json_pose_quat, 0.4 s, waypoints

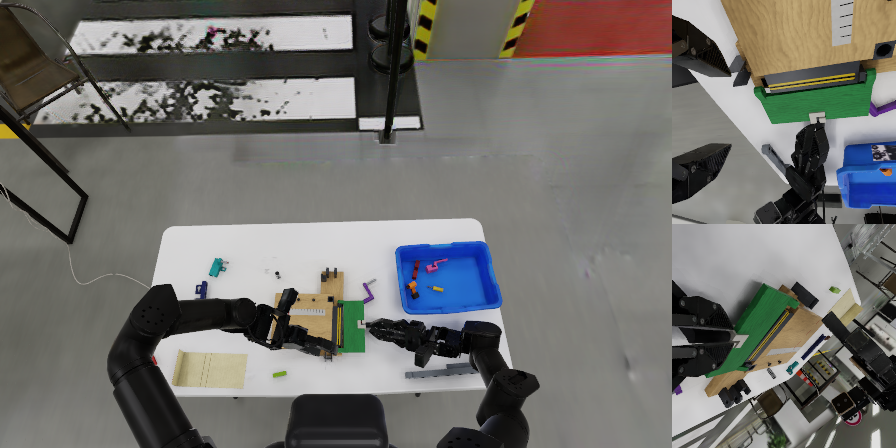R 406 -118 43, 28 91 -30, 73 1 69, 15. L 317 24 103, -15 -72 -68, -11 -67 73, 76. Camera 55 -30 1339, 49 2 -87, 1 -100 -2
{"right": {"position": [0.406, -0.118, 0.043], "rotation": [0.138, -0.410, -0.696, -0.574], "gripper": 0.015}, "left": {"position": [0.317, 0.024, 0.103], "rotation": [0.398, 0.912, -0.080, -0.050], "gripper": 0.076}}

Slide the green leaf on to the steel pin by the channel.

{"right": {"position": [0.405, -0.118, 0.043], "rotation": [0.138, -0.410, -0.695, -0.575], "gripper": 0.000}, "left": {"position": [0.317, 0.023, 0.103], "rotation": [0.398, 0.912, -0.079, -0.049]}}
